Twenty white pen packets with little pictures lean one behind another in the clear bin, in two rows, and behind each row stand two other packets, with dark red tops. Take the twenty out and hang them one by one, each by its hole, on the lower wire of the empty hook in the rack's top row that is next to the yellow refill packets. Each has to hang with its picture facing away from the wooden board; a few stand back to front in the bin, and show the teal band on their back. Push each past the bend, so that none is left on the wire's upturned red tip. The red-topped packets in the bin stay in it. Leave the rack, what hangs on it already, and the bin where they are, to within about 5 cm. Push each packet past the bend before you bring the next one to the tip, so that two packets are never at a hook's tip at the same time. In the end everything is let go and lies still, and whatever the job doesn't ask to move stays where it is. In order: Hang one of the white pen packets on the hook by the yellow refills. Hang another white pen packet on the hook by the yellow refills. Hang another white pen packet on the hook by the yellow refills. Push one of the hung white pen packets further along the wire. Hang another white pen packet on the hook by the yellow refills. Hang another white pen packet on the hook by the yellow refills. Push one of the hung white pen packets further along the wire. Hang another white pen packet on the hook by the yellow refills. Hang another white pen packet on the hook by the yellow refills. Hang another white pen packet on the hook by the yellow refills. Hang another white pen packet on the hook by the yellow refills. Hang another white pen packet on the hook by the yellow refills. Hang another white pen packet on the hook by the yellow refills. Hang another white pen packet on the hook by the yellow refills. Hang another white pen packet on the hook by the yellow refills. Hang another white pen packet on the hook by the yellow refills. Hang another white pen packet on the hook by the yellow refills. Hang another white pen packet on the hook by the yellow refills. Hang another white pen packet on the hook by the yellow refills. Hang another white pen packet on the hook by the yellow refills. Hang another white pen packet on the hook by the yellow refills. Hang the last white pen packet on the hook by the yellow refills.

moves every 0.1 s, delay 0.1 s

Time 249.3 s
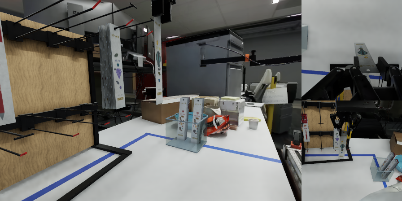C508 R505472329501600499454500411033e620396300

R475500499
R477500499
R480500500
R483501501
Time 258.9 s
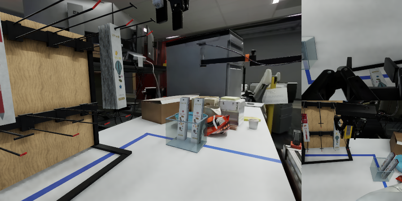C508 R513475334503600500433502426053e623398295

R540516517497521500500
R539517520497522500500
R535516518498520499500
R533517523498521499500
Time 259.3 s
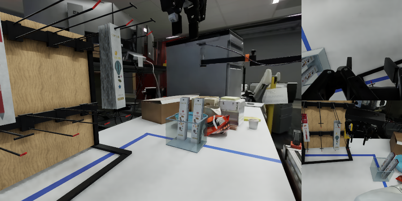C508 R522479342503600496420500439053e627400292

R531518527498522499500
R527517526499520499500
R523517530499521499500
R519519534500521500500
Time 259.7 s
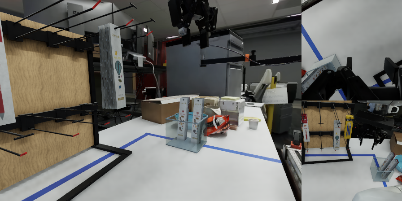C508 R529483350503600492411500455053e626400289

R514518532500519500500
R511520535499520499500
R508521538499522499500
R506518535499520499500
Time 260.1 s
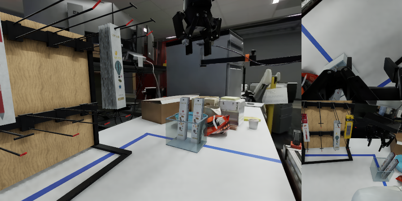C508 R533487361501600491404499473053e622398290

R503517539499520498500
R500515542498521498500
R498513539499519498500
R496514541498520498500
